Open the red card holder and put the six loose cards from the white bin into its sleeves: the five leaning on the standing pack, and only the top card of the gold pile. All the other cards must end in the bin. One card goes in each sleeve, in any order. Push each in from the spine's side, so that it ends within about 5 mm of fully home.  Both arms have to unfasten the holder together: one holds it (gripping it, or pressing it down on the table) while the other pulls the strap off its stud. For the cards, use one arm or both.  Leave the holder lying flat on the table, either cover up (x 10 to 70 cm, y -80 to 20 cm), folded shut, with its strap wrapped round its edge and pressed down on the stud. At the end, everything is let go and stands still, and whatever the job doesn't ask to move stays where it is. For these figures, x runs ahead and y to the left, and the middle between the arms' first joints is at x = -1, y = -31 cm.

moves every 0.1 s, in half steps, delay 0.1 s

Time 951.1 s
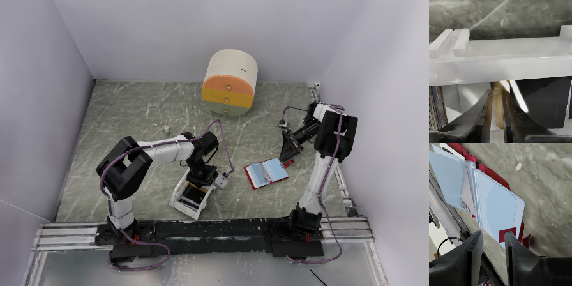C558 R576726371426561471557579522023 L495730339532589468453486413005

L493496491
L491500491
L493504491
L495504493
L497502495
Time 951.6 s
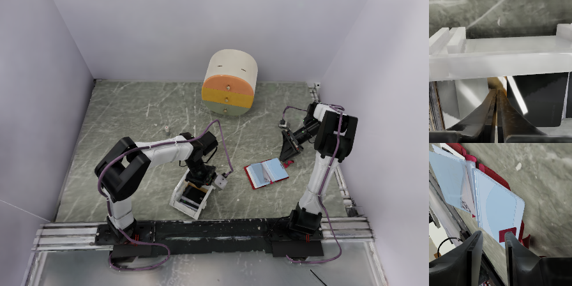C558 R576726371426561471557579522023 L495730339533589468452486413000

L497502495
L497502495
L497502495
L496502497
L496500497
L496500499
L496500497
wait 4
L498500500500500500514
L500500500500500500508
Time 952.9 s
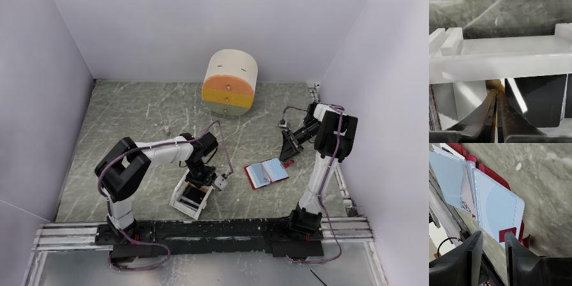C558 R576726371426561471557579522023 L494730338532589468452486413001

L500500500500500500507
hold
hold
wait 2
L500498500500500498505
L500498500500500498505
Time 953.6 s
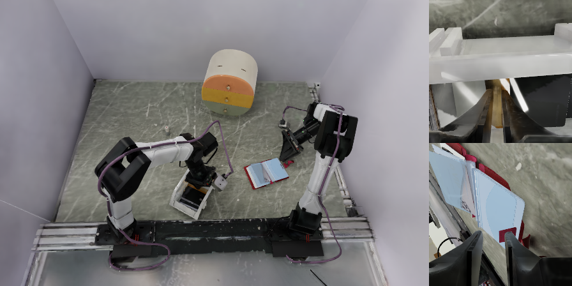C558 R576726371426561471557579522023 L494730338532589468452486413008

hold
hold
hold
hold
L500502500498500500507
L500502500498500500507
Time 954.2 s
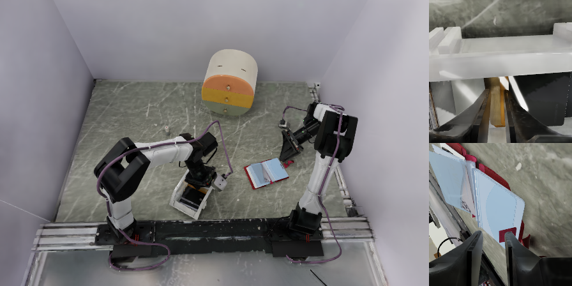C558 R576726371426561471557579522023 L494730338532589468452486413012

L502500500500500500505
L502500498
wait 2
L500502500500500500507
L502500500500500500507
L502500500500500500505
